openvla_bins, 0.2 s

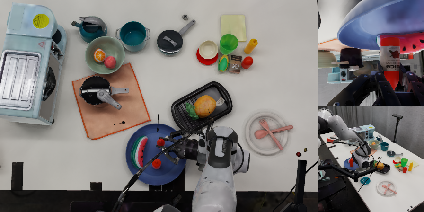R 9 146 1294, -87 -14 46, -29 92 -26, 29. Camera 1384, 0 -21 -98

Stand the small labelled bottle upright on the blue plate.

127 131 135 133 127 127 1
